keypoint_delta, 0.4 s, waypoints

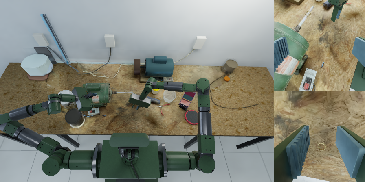R 9 1106 525, -29 96 -3, 94 28 -19, 34. L -248 912 487, 63 70 33, 46 0 -89, 86. Camera 1169, 2 85 52, 100 -2 0

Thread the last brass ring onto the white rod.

R459511432555520515550494558 L500500500
